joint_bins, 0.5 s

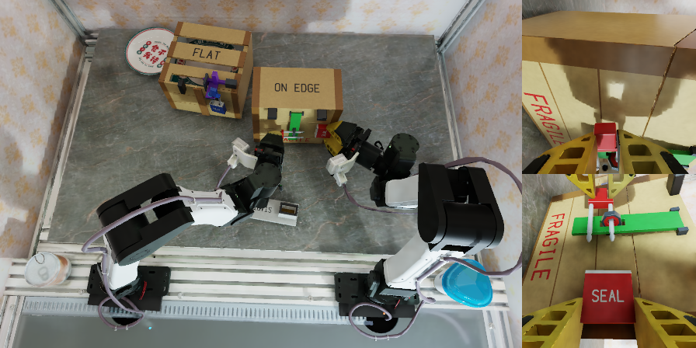R joints -4 107 28 66 -57 -92, 370 -186 106, 58 81 -12, 21 -1 98, 37. L joints -54 118 53 50 -42 -103, 358 -51 100, 95 -24 -21, 22 2 98, 15. Camera 10 -29 844, 32 2 -95, 3 -100 -1

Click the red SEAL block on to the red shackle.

128 126 127 129 129 125 0 125 128 132 123 126 127 0
